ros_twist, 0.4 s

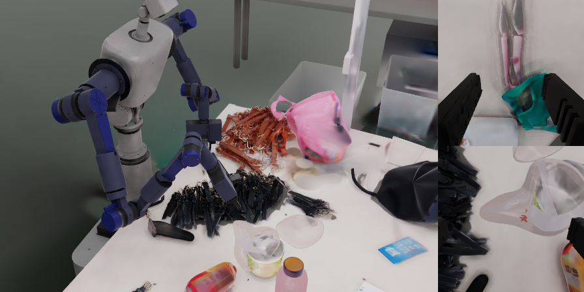R 514 -337 236, 38 27 -89, 58 -81 0, 82. L 241 81 72, 3 -10 -99, -90 -44 2, 40. Camera 903 -1535 1301, -28 77 -56, 94 34 0

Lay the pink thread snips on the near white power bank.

right_twist: {linear: {x: 0.000, y: 0.000, z: 0.000}, angular: {x: 0.00, y: 0.00, z: 0.00}}
right_gripper: {position: 0.082}
left_twist: {linear: {x: 0.008, y: -0.025, z: 0.000}, angular: {x: 0.01, y: 0.00, z: 0.01}}
left_gripper: {position: 0.041}
